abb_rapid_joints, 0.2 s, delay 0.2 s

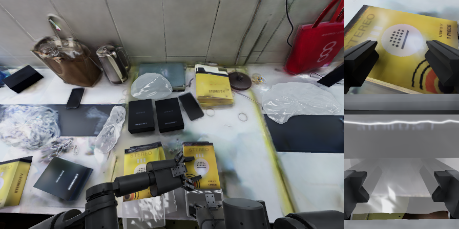R joints -41 73 7 -117 42 101 89, 239 -209 24, 17 0 -99, 6 -100 1, 49. L joints -94 -110 155 -86 -1 54 7, 362 -172 69, 25 -74 -63, -95 -33 0, 60. Camera 288 -99 635, 49 4 -87, 4 -100 -3
T_ROB_R: MoveAbsJ [-41.4,72.6,7.0,-117.0,42.0,101.3,88.6], vmax, fine, tool0;
T_ROB_R: g_MoveTo 49.3;
T_ROB_L: MoveAbsJ [-94.4,-109.7,154.9,-85.6,-1.4,54.1,7.2], vmax, fine, tool0;
T_ROB_L: g_MoveTo 59.6;

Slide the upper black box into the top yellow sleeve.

T_ROB_R: MoveAbsJ [-40.5,74.0,2.7,-117.9,35.7,100.8,91.6], vmax, fine, tool0;
T_ROB_R: g_MoveTo 48.6;
T_ROB_L: g_MoveTo 60.0;
